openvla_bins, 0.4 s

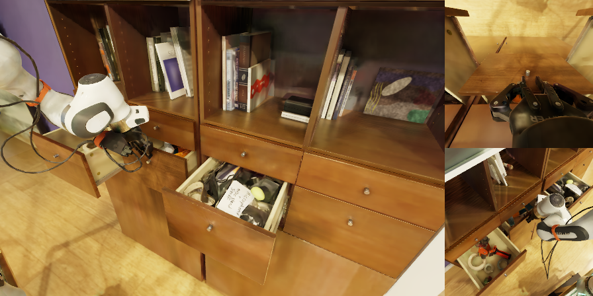R -299 25 846, 15 62 77, -88 -27 39, 34. Camera 320, 2 -85 -53

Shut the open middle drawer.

137 119 142 132 129 126 97
